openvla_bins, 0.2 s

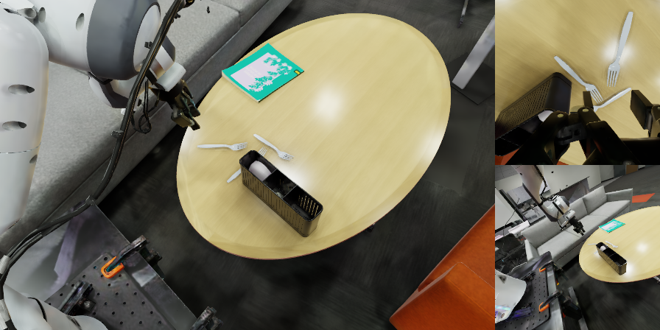R -142 -122 1022, 40 54 74, -5 -80 60, 44. Camera 964, -1 -56 -83

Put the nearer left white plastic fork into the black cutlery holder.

129 131 143 132 133 133 128
